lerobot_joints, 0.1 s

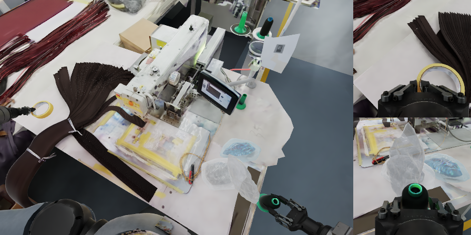R joints -113 18 73 111 42 -13 -59, 354 -287 108, 30 70 -65, 92 -40 0, 52. L joints 155 -33 -111 -78 -90 37 9, 212 867 114, 51 39 -77, 61 -79 0, 9. Camera 130 1 862, 44 24 -87, 47 -88 0
{"right_j1.pos": -113.5, "right_j2.pos": 17.5, "right_j3.pos": 73.4, "right_j4.pos": 110.8, "right_j5.pos": 42.2, "right_j6.pos": -12.9, "right_j7.pos": -59.1, "right_grip.pos": 51, "left_j1.pos": 155.1, "left_j2.pos": -32.5, "left_j3.pos": -111.5, "left_j4.pos": -78.4, "left_j5.pos": -89.6, "left_j6.pos": 36.5, "left_j7.pos": 8.9, "left_grip.pos": 9}

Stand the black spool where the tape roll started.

{"right_j1.pos": -116.3, "right_j2.pos": 24.1, "right_j3.pos": 76.8, "right_j4.pos": 115.5, "right_j5.pos": 38.7, "right_j6.pos": -13.5, "right_j7.pos": -61.7, "right_grip.pos": 11, "left_j1.pos": 154.1, "left_j2.pos": -30.5, "left_j3.pos": -110.7, "left_j4.pos": -74.4, "left_j5.pos": -91.5, "left_j6.pos": 37.4, "left_j7.pos": 6.3, "left_grip.pos": 0}
